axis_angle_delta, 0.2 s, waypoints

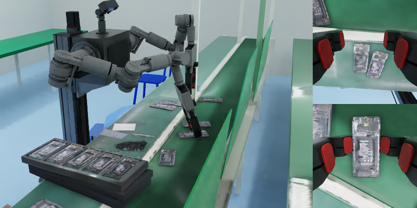R 526 43 8, 26 17 -95, 49 -87 -2, 50. L 387 442 120, 2 1 -100, 3 -100 -1, 106. Camera 943 -1739 836, -32 88 -34, 94 34 0

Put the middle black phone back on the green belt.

right position: 0.1 -0.1 -0.3; rotation: -0.04 -0.92 0.39 0.7; gripper: 4.0
left position: 0.0 0.0 0.0; rotation: -0.83 -0.09 0.55 0.1
